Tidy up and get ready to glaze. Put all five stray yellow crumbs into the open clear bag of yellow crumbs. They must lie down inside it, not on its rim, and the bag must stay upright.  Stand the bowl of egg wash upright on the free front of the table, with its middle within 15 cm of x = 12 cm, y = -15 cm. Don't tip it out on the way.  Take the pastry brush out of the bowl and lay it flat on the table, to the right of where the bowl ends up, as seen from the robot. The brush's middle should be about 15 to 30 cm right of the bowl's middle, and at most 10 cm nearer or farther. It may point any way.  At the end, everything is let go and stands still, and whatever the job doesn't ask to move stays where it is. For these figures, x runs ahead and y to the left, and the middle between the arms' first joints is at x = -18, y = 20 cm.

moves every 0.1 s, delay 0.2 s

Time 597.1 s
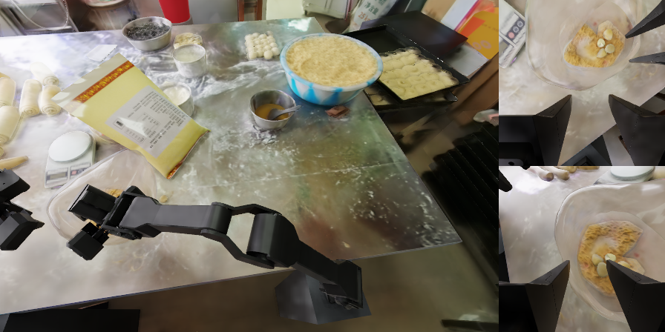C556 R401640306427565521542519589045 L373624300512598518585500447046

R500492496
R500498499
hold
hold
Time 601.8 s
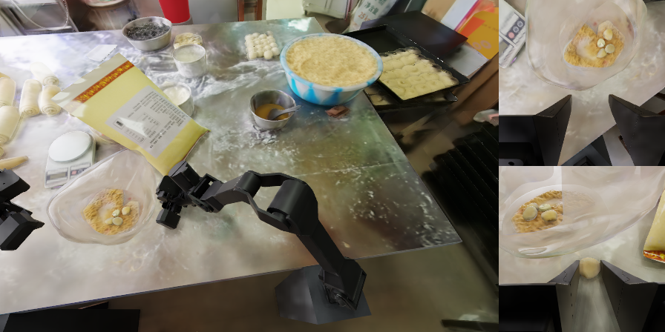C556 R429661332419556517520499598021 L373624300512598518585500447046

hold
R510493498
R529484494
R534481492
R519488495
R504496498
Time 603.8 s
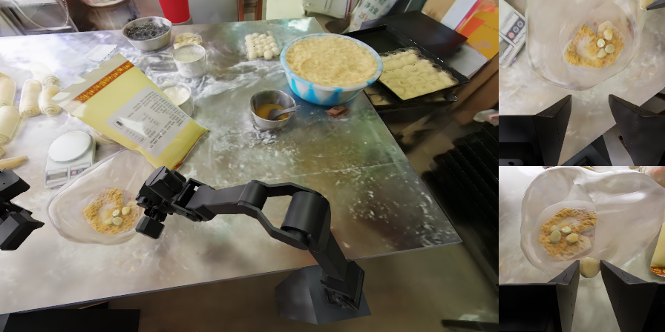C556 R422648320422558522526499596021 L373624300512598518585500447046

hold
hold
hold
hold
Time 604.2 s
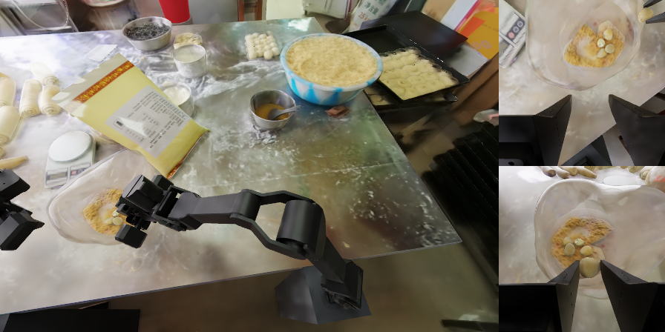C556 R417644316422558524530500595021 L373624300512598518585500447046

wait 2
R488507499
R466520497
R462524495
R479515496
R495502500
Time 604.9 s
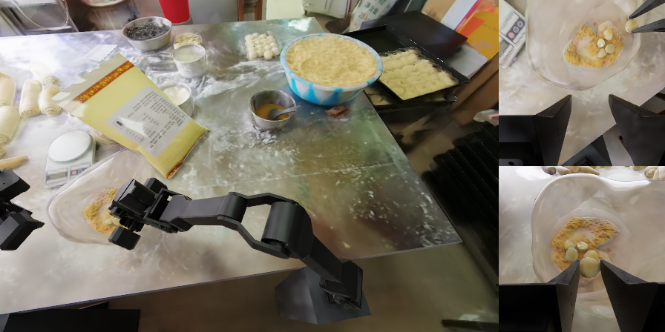C556 R410649315423558524529499596021 L373624300512598518585500447046

R500498502
hold
hold
hold
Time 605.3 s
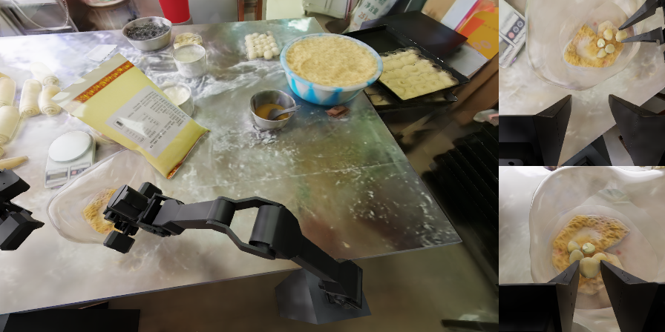C556 R407652315423559524529499596021 L373624300512598518585500447046

R500498500500500501526
R500496501501500501526
R500491500500500500519
R500488500
R500485500
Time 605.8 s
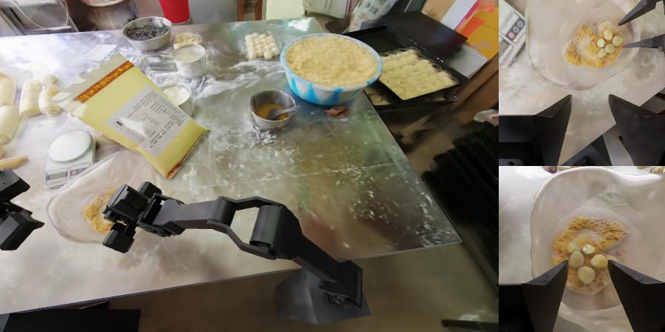C556 R407651315422558524529499596047 L373624300512598518585500447046

R500485500
R500485500
R500485500
R499484500
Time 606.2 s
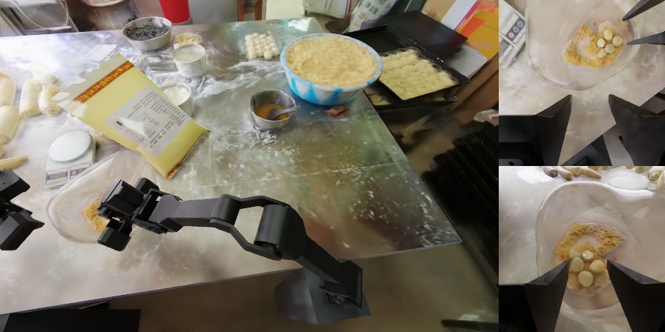C556 R406645315423558524529499596046 L373624300512598518585500447046

R500488500
R500494501
hold
hold
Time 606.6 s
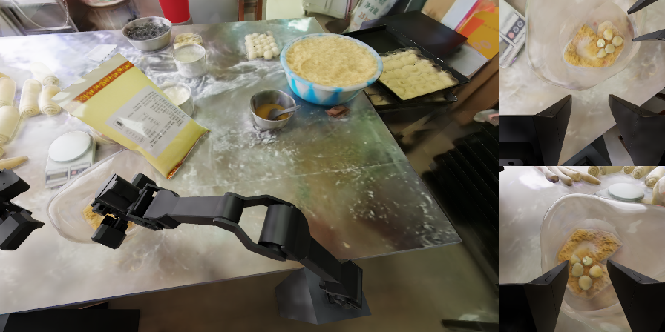C556 R406640315422558524529499596046 L373624300512598518585500447046

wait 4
R512497515500503499500
R544490549498511495500
R585486582496521491500
R611484588495525490500
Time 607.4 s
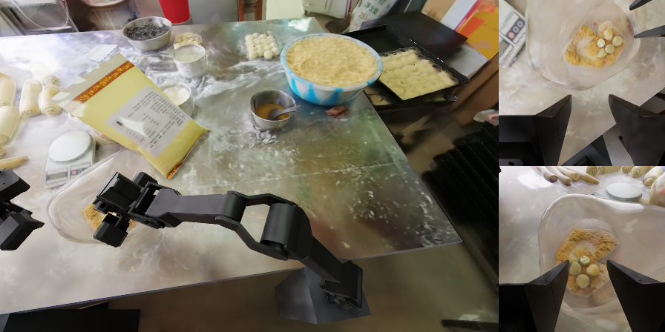C556 R410639319424560526532500595046 L373624300512598518585500447046

R610487568495523491500
R578493539495516493500
R533498513498507497500
R506500501
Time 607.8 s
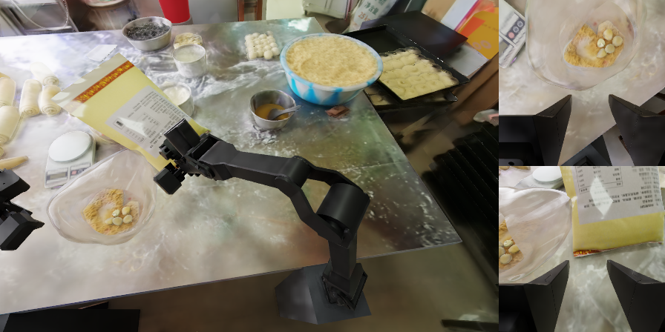C556 R450633349443570543560499580046 L373624300512598518585500447046

R500501498
hold
hold
hold
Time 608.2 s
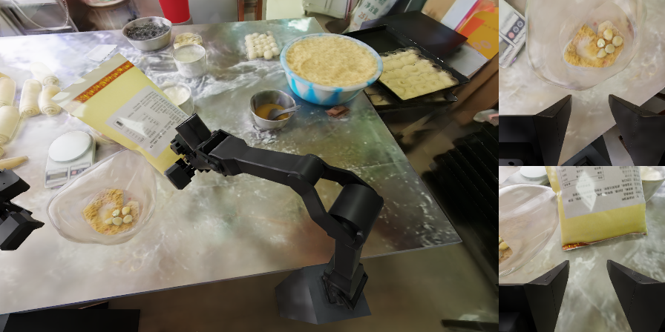C556 R454632350446571544562499578046 L373624300512598518585500447046

hold
R505500510500501498500
R518502534502503494500
R539504562504506489500
R560506583505508484500
R579508590504510482500
R590509584502509481500
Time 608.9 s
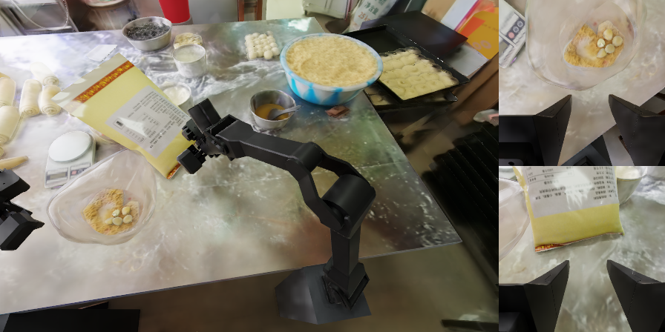C556 R465633367456575550566490574046 L373624300512598518585500447046

R592509570500508483500
R579508550499506486500
R551505528499503491500
R520503510499501496500
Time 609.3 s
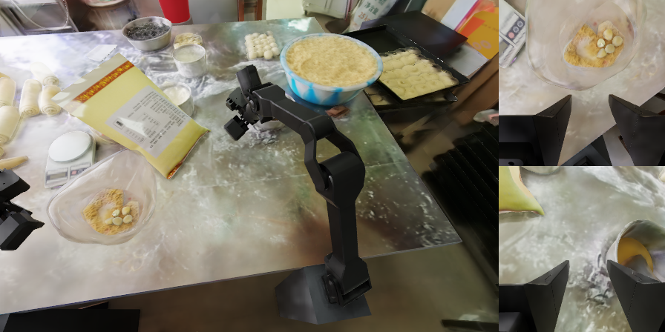C556 R500637399481581555570472566046 L373624300512598518585500447046

R503501502
R497500500
hold
hold
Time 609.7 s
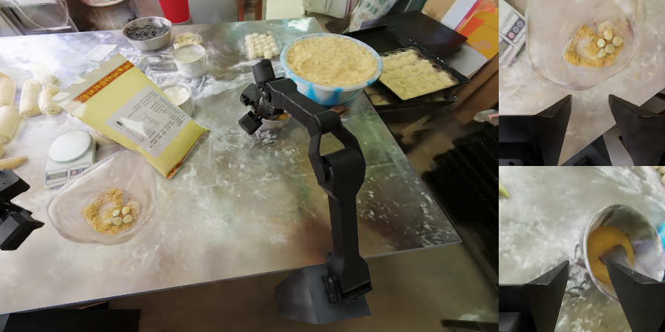C556 R509638403487583554569468565046 L373624300512598518585500447046

hold
R497510508
R493531522
R492539525
R495524513
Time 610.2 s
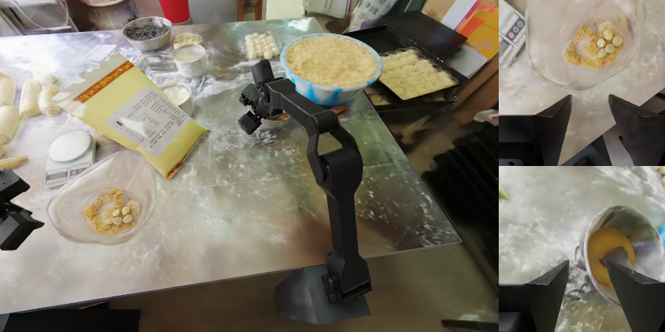C556 R507643407487583555570468564046 L373624300512598518585500447046

R498505503
R499498501
hold
hold
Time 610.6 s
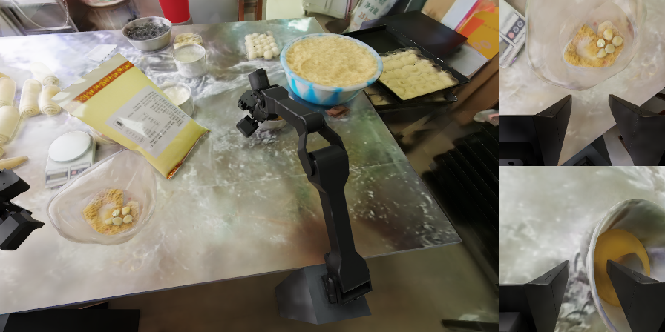C556 R506649410487583554570468565046 L373624300512598518585500447046

hold
R499500500500500500460
R500501499500500500460
R500500500500500500469
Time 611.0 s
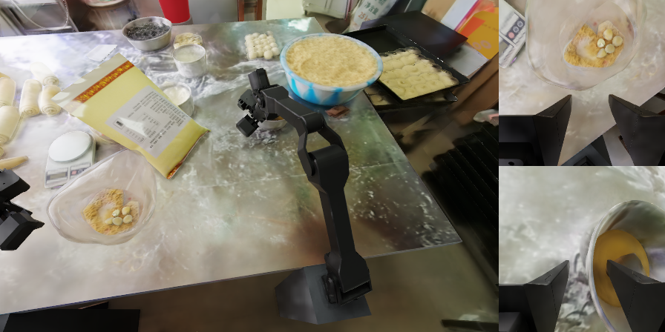C556 R506649410487583554570468564039 L373624300512598518585500447046

R499499500501500500491
hold
hold
hold
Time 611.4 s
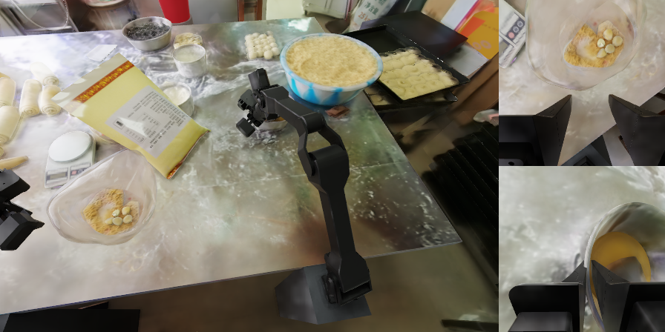C556 R506649410487583555570468564003 L373624300512598518585500447046

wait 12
R501491497
R504474491
R504467490
R502477496
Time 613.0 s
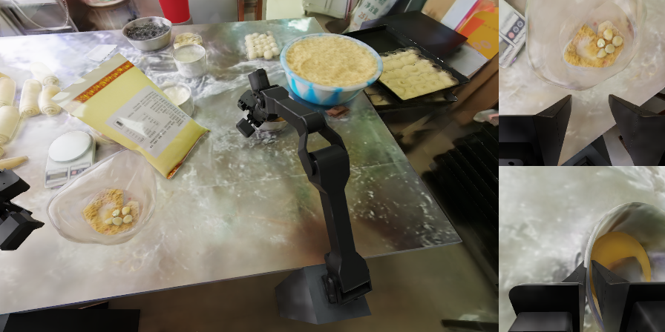C556 R506648409487584554569469565003 L373624300512598518585500447046

R501490501
R500498501
R500497501
R501496502
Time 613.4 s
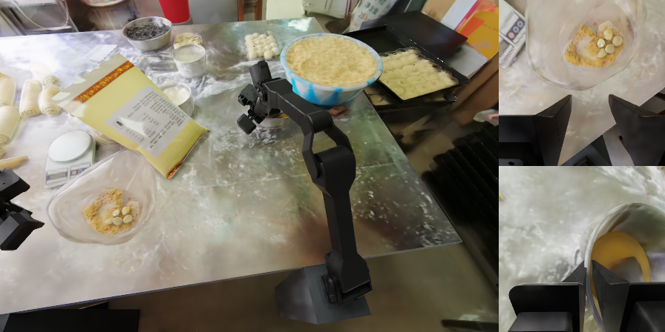C556 R507641407487583554570469565003 L373624300512598518585500447046

R500497501
R500498501
hold
hold
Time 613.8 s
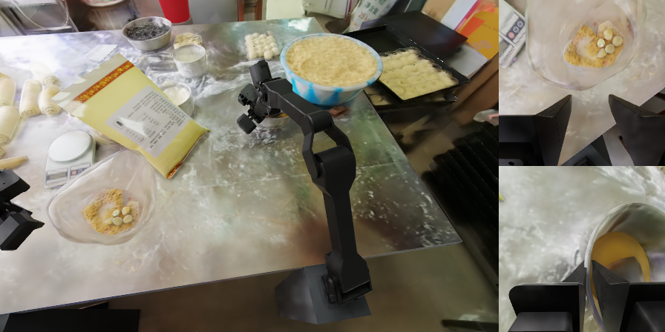C556 R507641407487583554570469565003 L373624300512598518585500447046

R499499498
R498497493500499500497
R495494485499498500497
R491491478500497500497
R489490470500496500497
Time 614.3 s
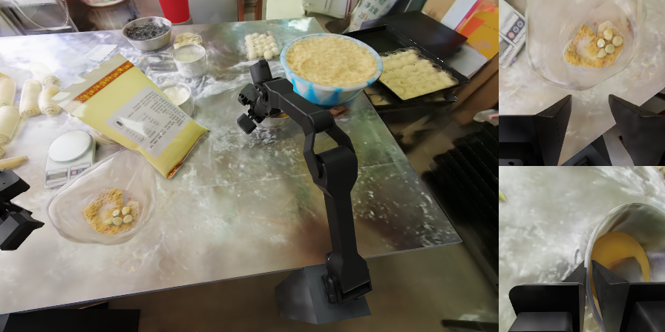C556 R507639405487583554569469565003 L373624300512598518585500447046

R490490464500495500497
R490491457499495500497
R491491452500494500497
R493494448500494500497
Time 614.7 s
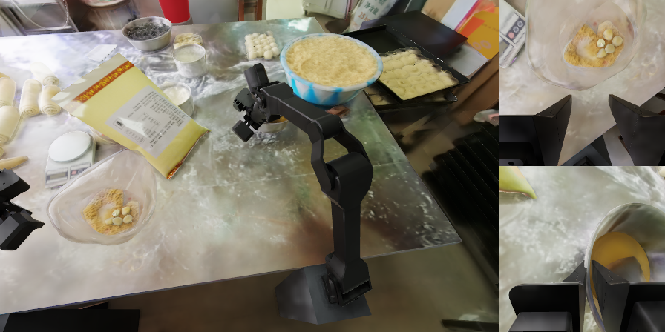C556 R503635393483583553565469569003 L373624300512598518585500447046

R496498445500494500497
R499500443499493500497
R503504442499493500497
R504507443500493500497
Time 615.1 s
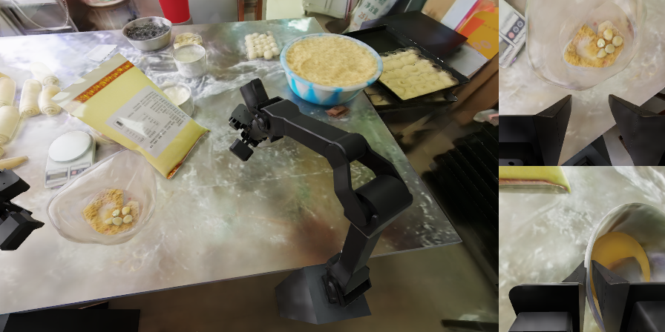C556 R501632372479583551559469574003 L373624300512598518585500447046

R507512445500494499497
R508514449500494499497
R510515454500495500497
R510516459499495500497
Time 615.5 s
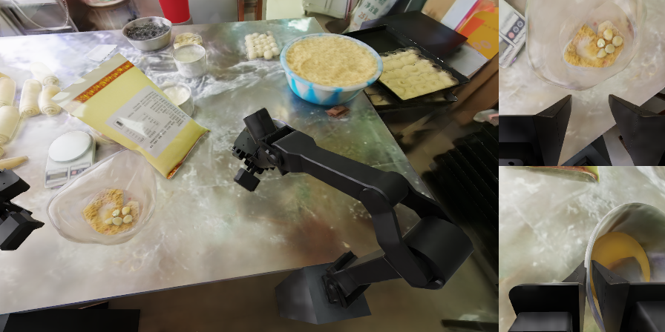C556 R503635347474583549551469580003 L373624300512598518585500447046

R510515466499496500497
R509514472500497500497
R506511480500497500497
R504507488
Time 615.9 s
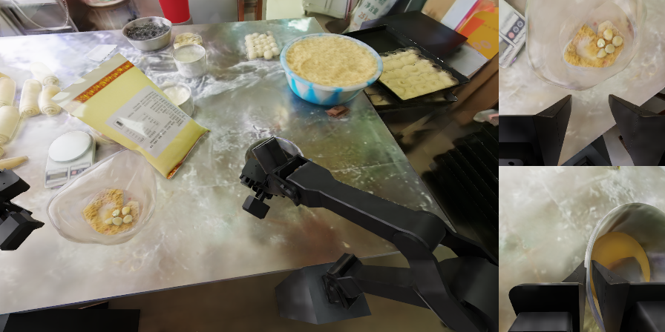C556 R507641333471583548547469583003 L373624300512598518585500447046

R502503495
hold
hold
hold
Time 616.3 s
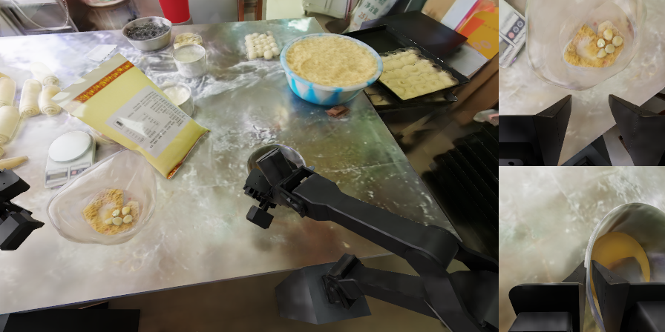C556 R508642330470583547546469583003 L373624300512598518585500447046

hold
R499508500
R499522501
R500525500
R501515499
R500503500
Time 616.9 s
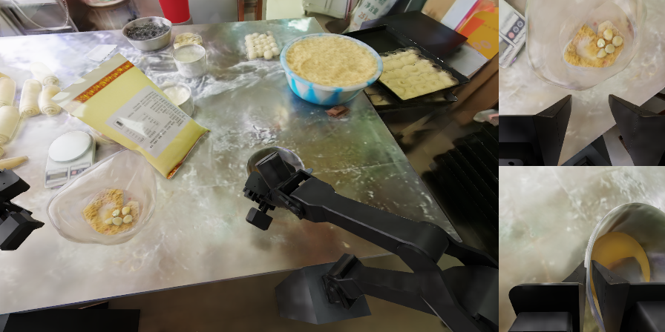C556 R508647330470583547546469583003 L373624300512598518585500447046

hold
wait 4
R500499500500500500540
R501497500500500500540
R502493498500500500535
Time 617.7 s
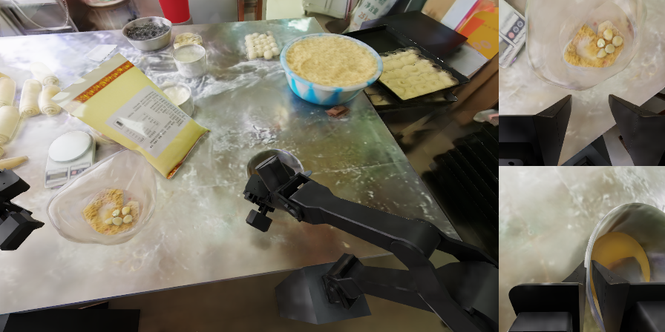C556 R508648330470583548546469583011 L373624300512598518585500447046

R503489496499500500513
R502487495
R502487495
R503487495
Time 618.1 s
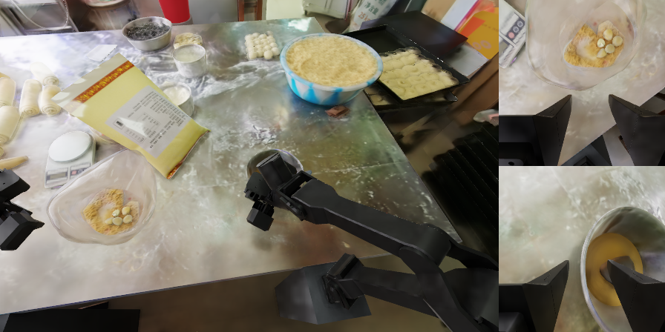C556 R509645329470583548546469583046 L373624300512598518585500447046

R503487495
R503486495
R502488496
R501494497
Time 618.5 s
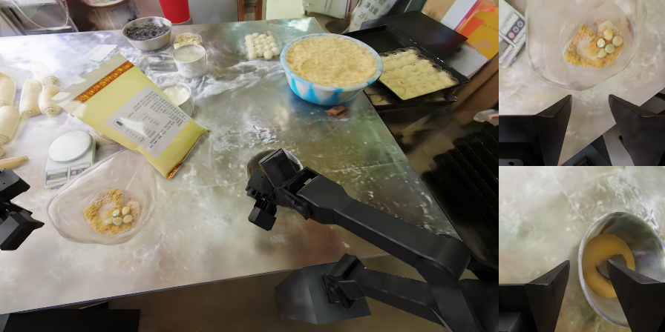C556 R510639328470583548546469583046 L373624300512598518585500447046

hold
hold
hold
R502501501500500498500
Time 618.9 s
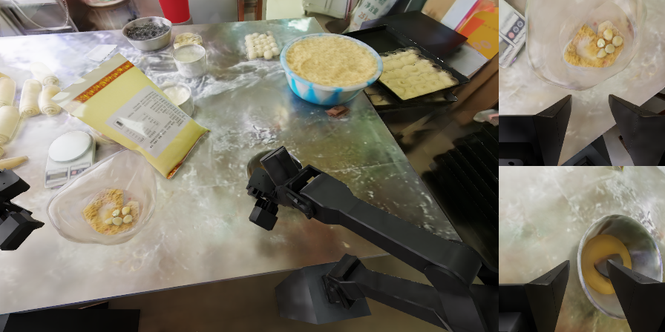C556 R510637327470583547546469583046 L373624300512598518585500447046

R506501505498498496500
R511501511495496492500
R517500515492494490500
R522500518490492489500
R527501518488490490500
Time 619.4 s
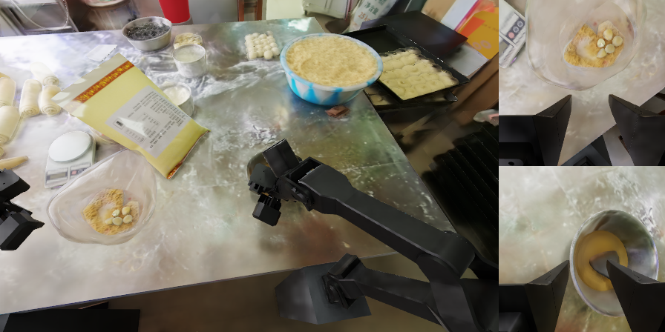C556 R514637331476588541539470587046 L373624300512598518585500447046

R529500518486490492500
R530499517486490495500
R530498516486491498500
R529497514488492500500
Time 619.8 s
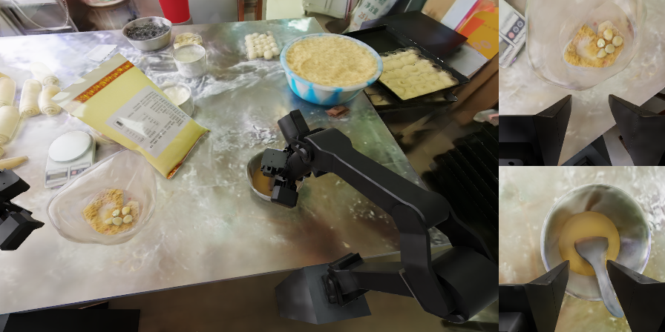C556 R524636338481595524526481595046 L373624300512598518585500447046

R525498510490493502500
R519499506492495503500
R511499504495497502500
R505499502
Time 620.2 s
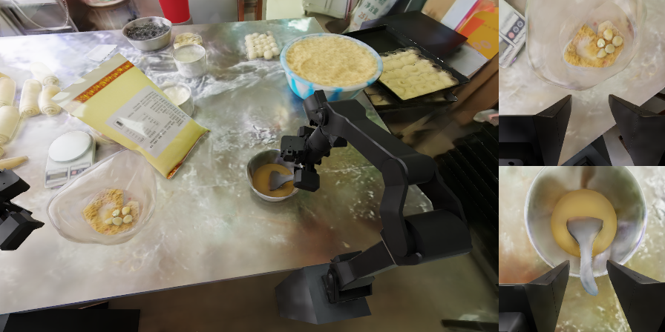C556 R535635343479598507516496599046 L373624300512598518585500447046

hold
hold
hold
hold
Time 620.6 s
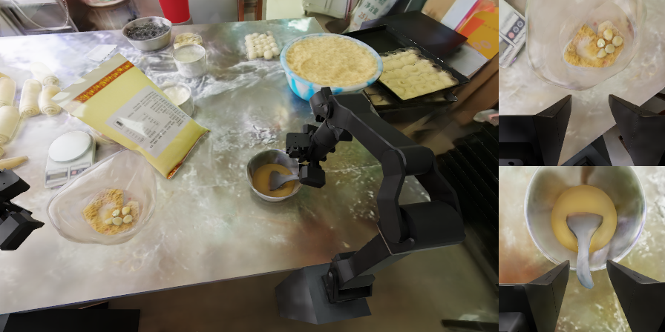C556 R537635344478597504514500599046 L373624300512598518585500447046

R496510500500501500500
R490529502500504500500
R486544501500507500500
R488539498500506500500
R495518498
R499504500
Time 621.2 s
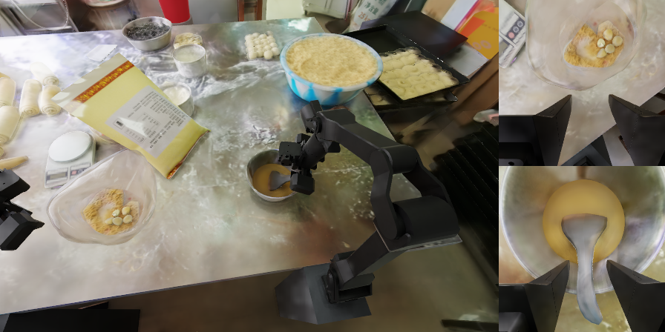C556 R532649344478597506521499598046 L373624300512598518585500447046

hold
hold
hold
R501500500500500500462
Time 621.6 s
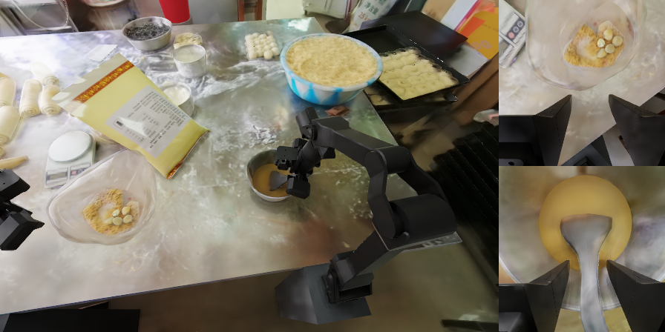C556 R532649344478597505521499598046 L373624300512598518585500447046

R501500500500500500462
R500500500500500500477
R500500500500500500490
R500500500500500500490
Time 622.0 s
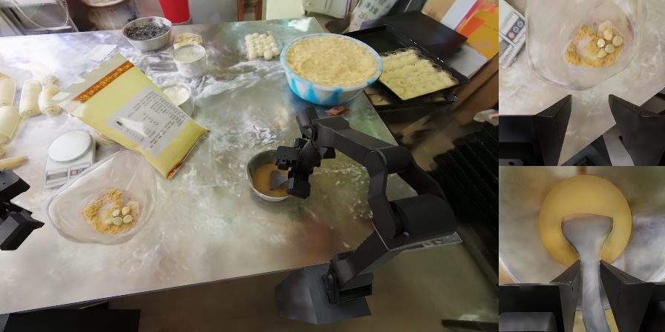C556 R532649344478597506521499598019 L373624300512598518585500447046

R500500500500500500490
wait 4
R501495501501503501490
R502483503505512503490
R504467505510522506490
R505456506514528509490
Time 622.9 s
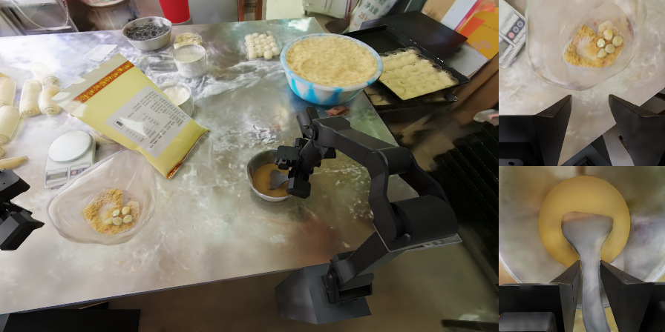C556 R533647344477597510527497596018 L373624300512598518585500447046

R506454503514528511490
R506459501512524511490
R505473499508516508490
R501489499503506503490
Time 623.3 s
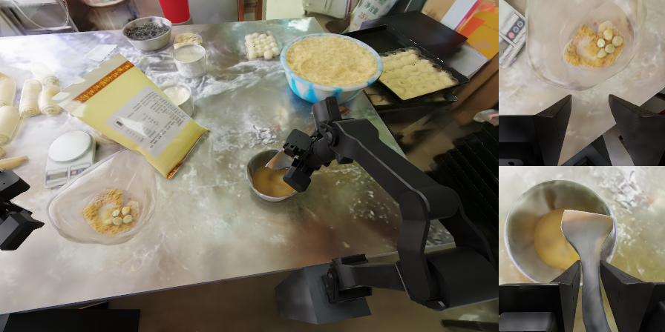C556 R534632346474590534558487580018 L373624300512598518585500447046

hold
hold
hold
hold
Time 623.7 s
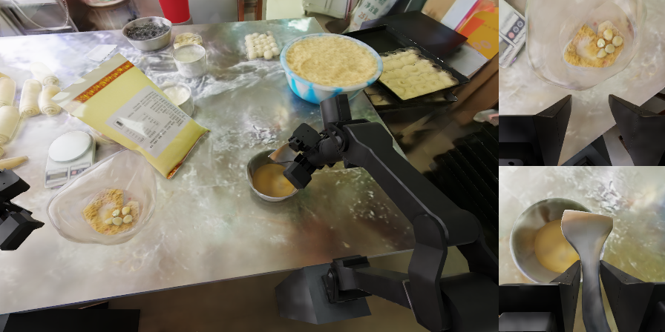C556 R535627345473588540566486574018 L373624300512598518585500447046

R502501502501501501490
R507505505502505502490
R515510510503510503490
R522514513504515504490
R529516515505519505490
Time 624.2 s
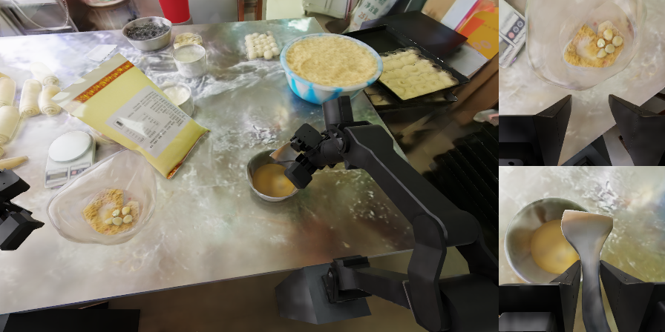C556 R538629347474586544571486569018 L373624300512598518585500447046

R535519514506521507490
R540520512507523508490
R541520508508524508490
R542518504509524507490
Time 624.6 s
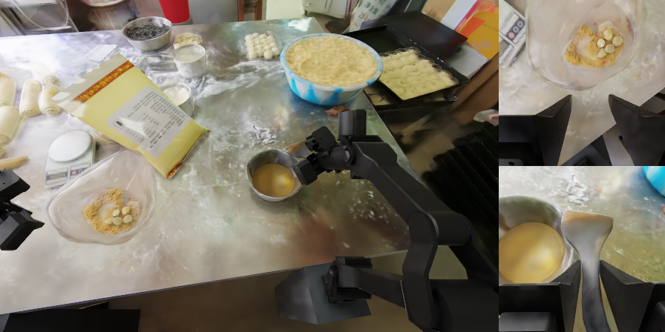C556 R549636352481581556587487548018 L373624300512598518585500447046

R540517499509523507490
R538515496509521507490
R533511494508519506490
R527509492507516505490
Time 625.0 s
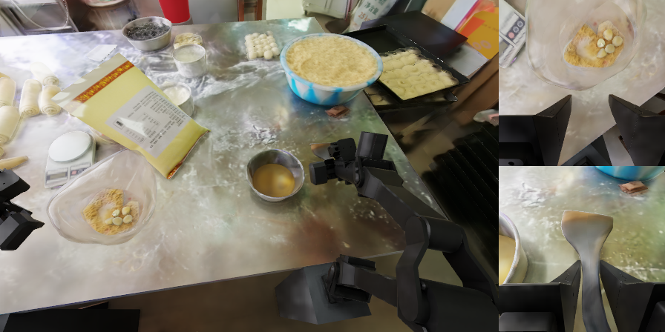C556 R567644352496571570599494512018 L373624300512598518585500447046

R519507493505511504490
R512504495503507502490
R504501498501503501490
hold
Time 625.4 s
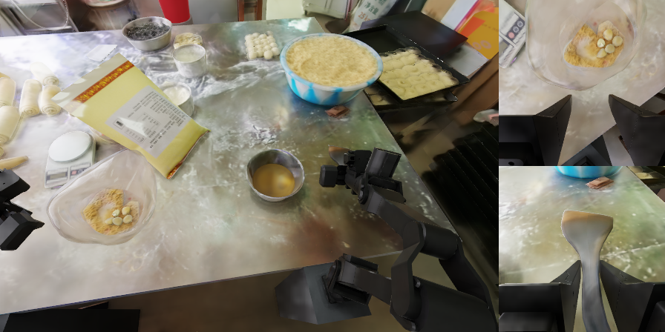C556 R575647350504566575600499495018 L373624300512598518585500447046

hold
hold
hold
R501504501
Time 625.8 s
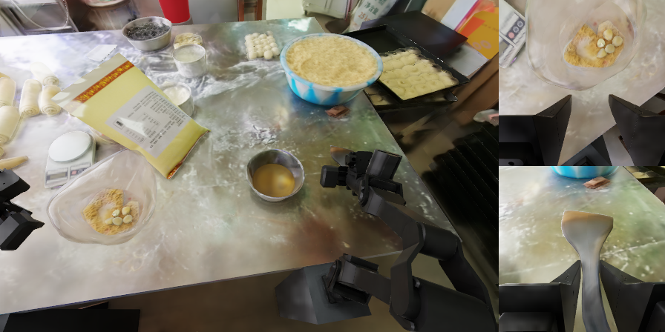C556 R576647350505565575600499494018 L373624300512598518585500447046

R501516503
R501528503
R500534501
R499531499
R499521497
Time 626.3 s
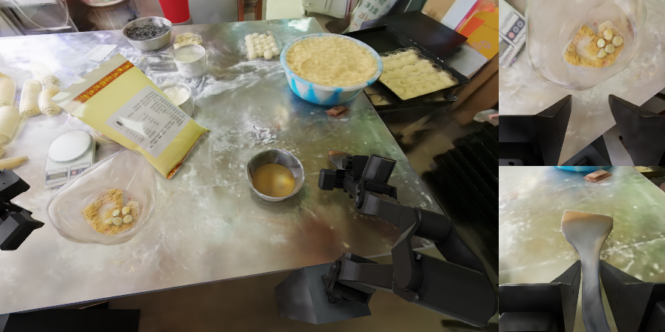C556 R576656350505565576600499494018 L373624300512598518585500447046

R500509498
R500503499
hold
hold
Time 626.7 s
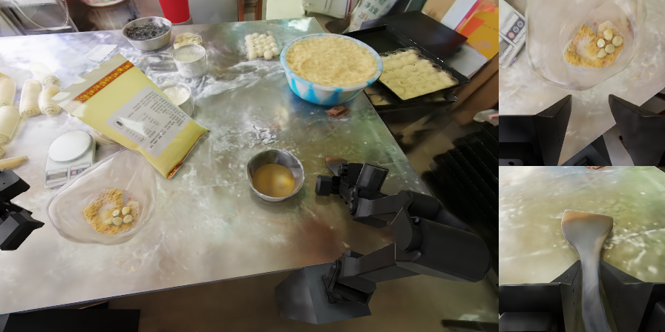C556 R576661350505565576600499494018 L373624300512598518585500447046

hold
R500499500500500500529
R500497500500500500529
R500492500500500500522
R501487500
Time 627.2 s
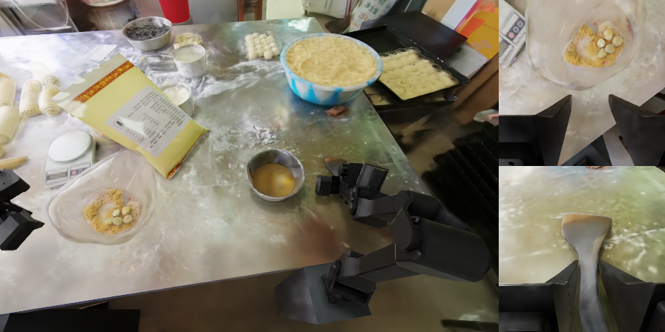C556 R576661350505565576600499494035 L373624300512598518585500447046

R501485500
R500485500
R500485500
R500485500
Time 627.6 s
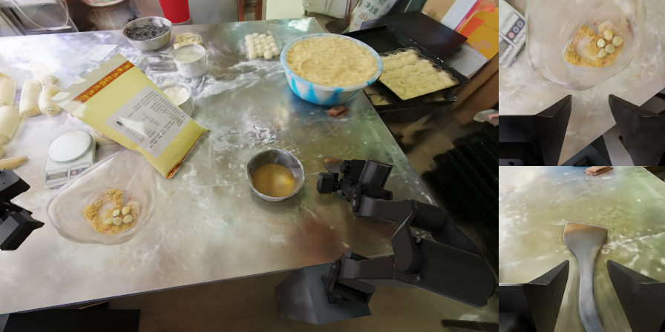C556 R576656350505565576600499494046 L373624300512598518585500447046

R500484501
R500489500
R501495500
hold
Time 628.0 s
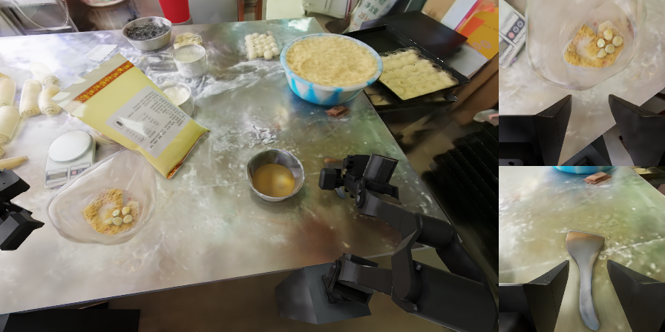C556 R576650350505565576600499494046 L373624300512598518585500447046

hold
hold
R500497500
R500490499
R500480497
